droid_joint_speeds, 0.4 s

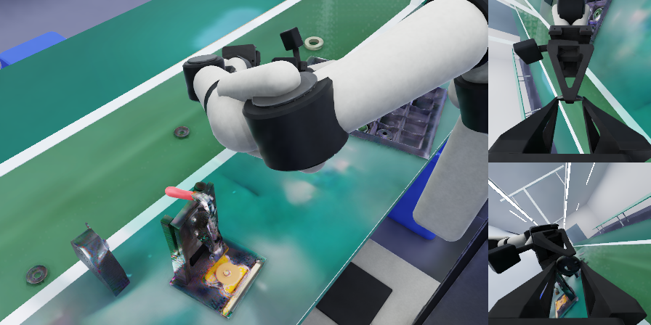R joints -27 42 -68 -103 80 -27 -38, 418 67 232, 37 86 35, 81 -11 -58, 39. L joints -61 65 -71 -105 -15 -32 -21, 423 81 236, 23 -74 -63, -46 49 -74, 39. Camera -41 650 762, 44 -52 -73, -76 -65 0

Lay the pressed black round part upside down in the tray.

[0.00, 0.00, 0.00, 0.01, 0.00, 0.00, 0.00, 0.67, 0.00, 0.00, 0.00, -0.01, 0.01, 0.00, 0.00, 0.36]
